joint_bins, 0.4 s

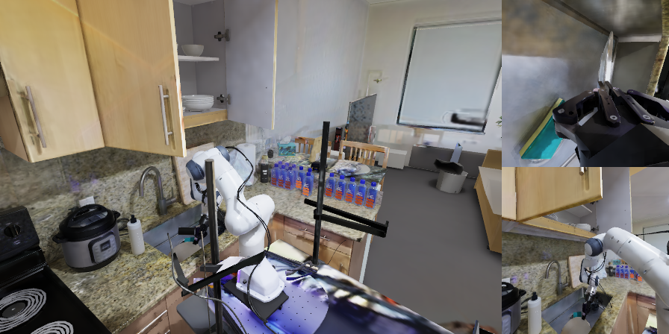R joints 5 48 -25 -110 59 103 -77, 469 -15 -66, -22 71 -67, -19 64 75, 6. Camera -667 680 883, 66 -67 -34, -71 -70 0

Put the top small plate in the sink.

125 136 132 134 129 130 126 0
